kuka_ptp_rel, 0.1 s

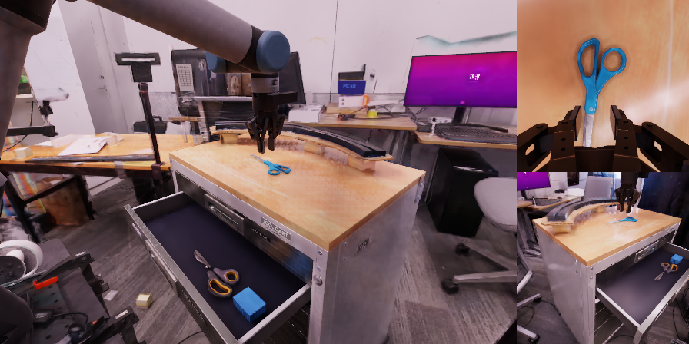R joints -185 -63 83 -111 -90 84, 671 78 65, 0 0 -100, -100 -1 0, 33. Camera 188 -482 294, 58 72 -39, 77 -64 -3

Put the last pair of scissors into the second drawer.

PTP_REL {A1 -0.10, A2 -0.22, A3 0.34, A4 -0.13, A5 0.00, A6 -0.08}
GRIP(32.8)
